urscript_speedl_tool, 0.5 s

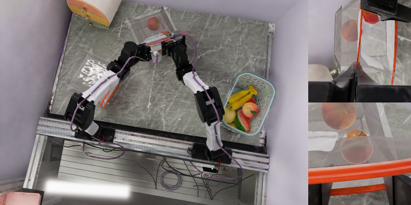R 86 1282 582, -29 29 91, 95 0 30, 74. L -39 1189 522, 60 45 66, 24 69 -68, 2. Camera 1371, 0 98 20, 100 0 0

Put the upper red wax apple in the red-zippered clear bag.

speedl(in_tool([0.016, -0.001, -0.044, 0.01, 0.00, 0.00]), a=5) # right
rq_move(50) # right
speedl(in_tool([0.006, 0.004, 0.000, -0.01, 0.01, 0.00]), a=5) # left
rq_move(255) # left
